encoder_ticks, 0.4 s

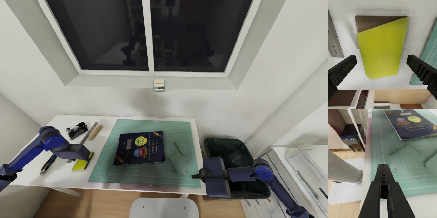R joints -90 58 79 -130 69 75 -52, 301 -151 78, 12 76 -64, 99 -14 1, 0. L joints 51 54 -57 -102 -46 105 -33, 398 496 35, -1 1 -100, -4 -100 0, 82. Base. Camera 131 0 713, 72 1 -69, 1 -100 0
1021,2706,2950,573,2831,2904,1456,0,2624,2663,1404,885,1529,3247,1673,82,0,0,2048

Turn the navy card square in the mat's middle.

1021,2706,2950,573,2831,2904,1456,0,2613,2661,1395,868,1517,3268,1666,42,0,0,2048
